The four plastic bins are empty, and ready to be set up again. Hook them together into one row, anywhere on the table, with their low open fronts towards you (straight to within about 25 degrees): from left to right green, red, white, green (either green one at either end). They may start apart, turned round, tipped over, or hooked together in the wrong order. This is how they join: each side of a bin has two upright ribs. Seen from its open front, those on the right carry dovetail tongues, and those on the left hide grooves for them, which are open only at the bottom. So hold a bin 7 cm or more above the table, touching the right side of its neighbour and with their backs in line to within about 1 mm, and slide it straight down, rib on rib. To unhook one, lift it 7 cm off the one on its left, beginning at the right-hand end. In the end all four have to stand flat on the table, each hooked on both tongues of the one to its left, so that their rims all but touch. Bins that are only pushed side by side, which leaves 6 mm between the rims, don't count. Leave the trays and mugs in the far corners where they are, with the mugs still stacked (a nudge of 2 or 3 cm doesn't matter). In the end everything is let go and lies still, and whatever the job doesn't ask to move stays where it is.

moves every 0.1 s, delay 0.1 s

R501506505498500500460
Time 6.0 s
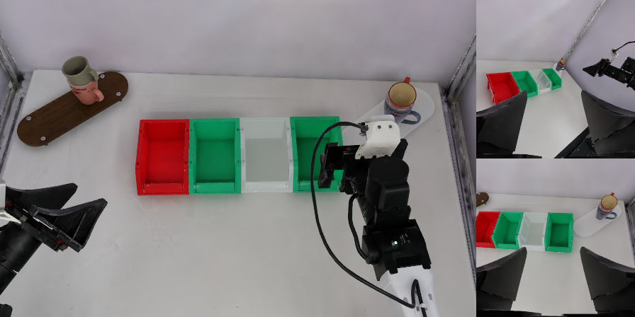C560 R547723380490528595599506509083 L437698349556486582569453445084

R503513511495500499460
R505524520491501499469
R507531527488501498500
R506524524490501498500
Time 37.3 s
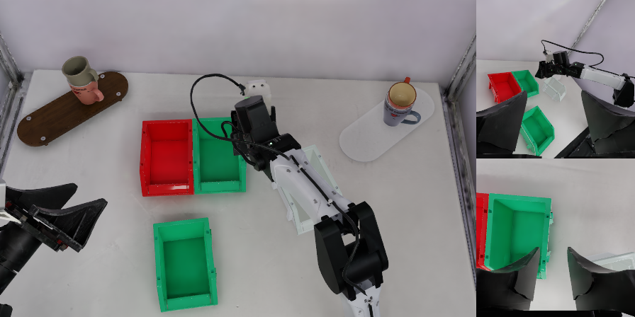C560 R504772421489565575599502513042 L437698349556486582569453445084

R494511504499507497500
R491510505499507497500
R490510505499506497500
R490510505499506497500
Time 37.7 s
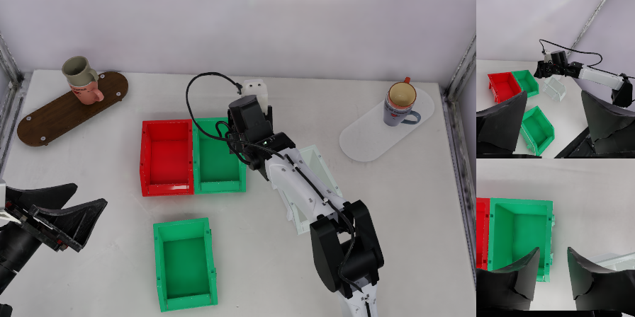C560 R503772422492565576600501510042 L437698349556486582569453445084

R492511503499506497500
R496511502498506497500
R498511501498505497500
R499511501498505497500
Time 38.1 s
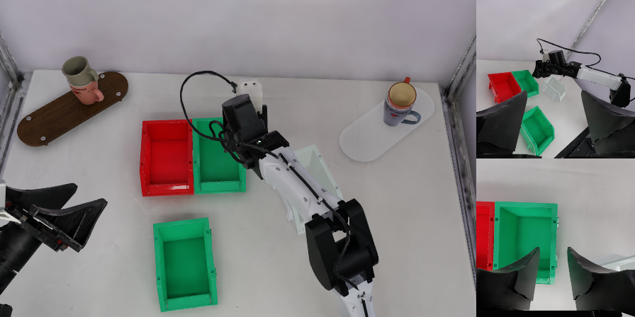C560 R500772423493565576600501508042 L437698349556486582569453445084

R499510502499505497500
R499510502499505497500
R499510501499504498500
R500508499499502498500
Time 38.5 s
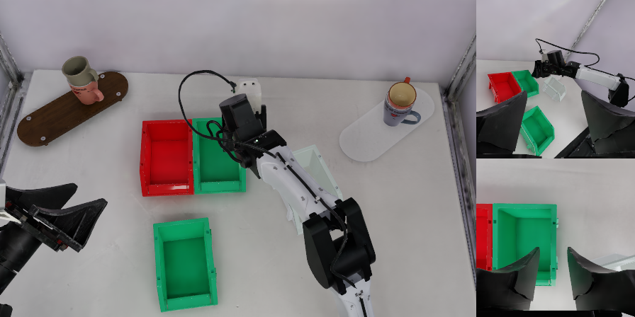C560 R500774423496565576600500506042 L437698349556486582569453445084

R501503499
R501499501
R501498501
hold
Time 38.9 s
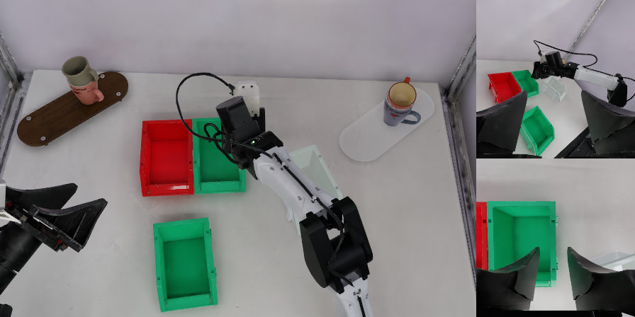C560 R500775423498566575600499504042 L437698349556486582569453445084

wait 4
R498504503
R498509506501500502500
R497520510
R496529515
R495535515
R496536515
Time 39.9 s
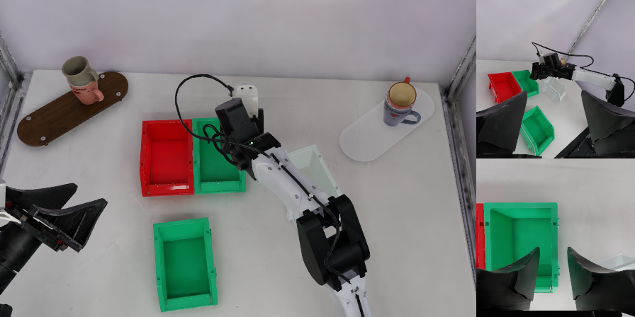C560 R499780425498566576600499504042 L437698349556486582569453445084

R497526513
R498516512503499503500
R499507510503499503486
R500503508503499503486
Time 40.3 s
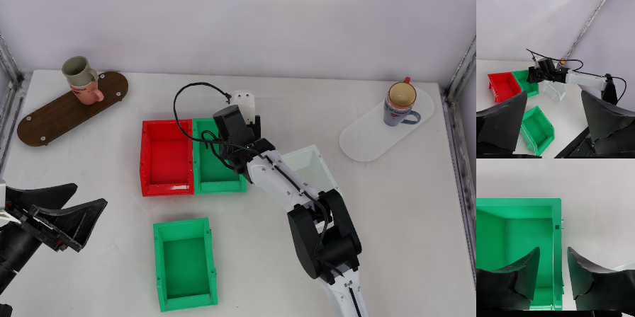C560 R498788427498566575600498504040 L437698349556486582569453445084

R501505505501499502490
R501506503
R501507502
R501507502
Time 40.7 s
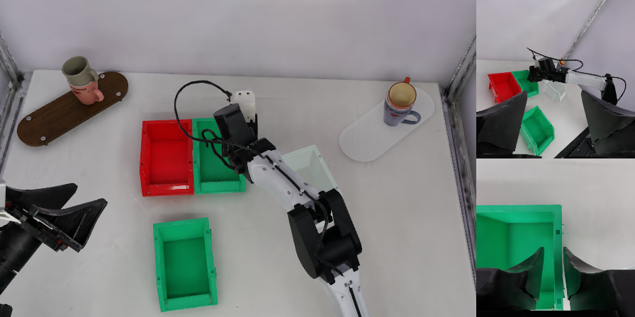C560 R498787428498564577600500503028 L437698349556486582569453445084

R502507501499499501472
R502506500499499500472
R501505499499499500481
R501505497499499499491
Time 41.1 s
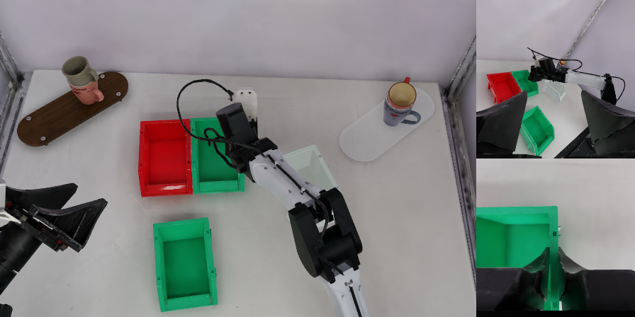C560 R498788429496564577600502504010 L437698349556486582569453445084

R501505497499499499491
R501504497499500498491
R502500497
R502495496
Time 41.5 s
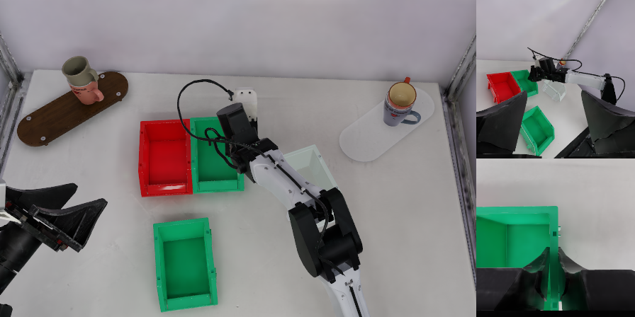C560 R498788430495564577600502505010 L437698349556486582569453445084

R502486496
R502477496
R502467496
R502458497
R501450499
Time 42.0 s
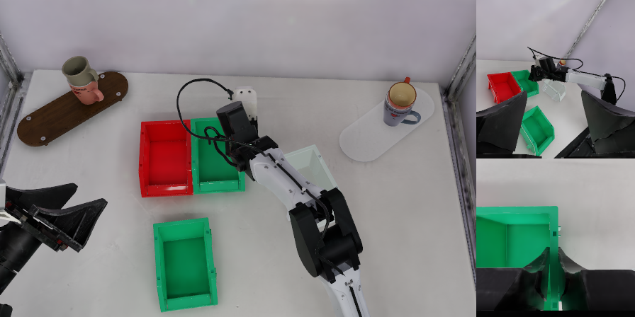C560 R499787428496567574600500505010 L437698349556486582569453445084

R499442502503501501491
R498439503504501502491
R497438503505501503491
R497443502505501503491
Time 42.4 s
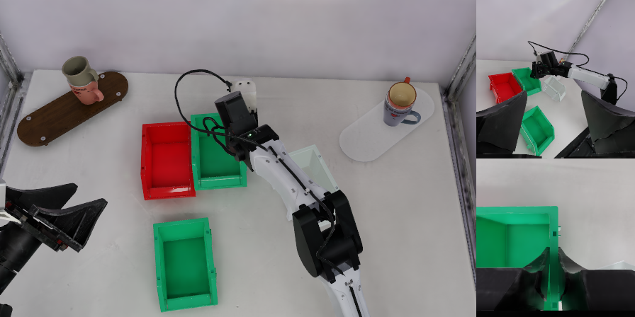C560 R499780428497568573600498506010 L437698349556486582569453445084

R498449501505501503491
R498459500504501503491
R499465500504501502491
R498468501505501503491
